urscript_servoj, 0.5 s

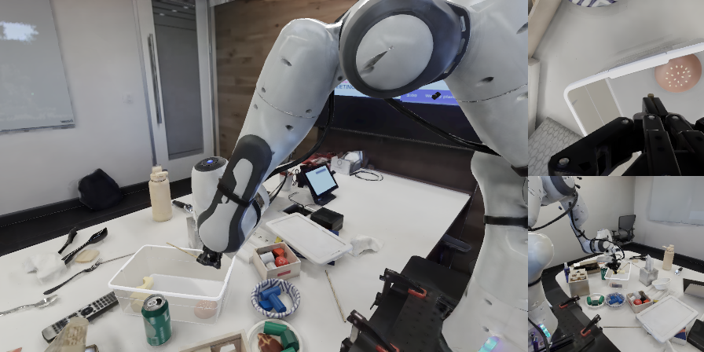R joints 44 44 -25 -117 11 163 2, 592 166 152, 18 -16 -97, -22 96 -20, 3. Camera 79 545 657, 63 -70 -35, -74 -68 3
servoj([0.7759, 0.7685, -0.4282, -2.0344, 0.1875, 2.8498, 0.0406])
rq_move(246)

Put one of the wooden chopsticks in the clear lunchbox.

servoj([0.5927, 1.0671, -0.3095, -1.7516, 0.1044, 2.9873, -0.1751])
rq_move(254)
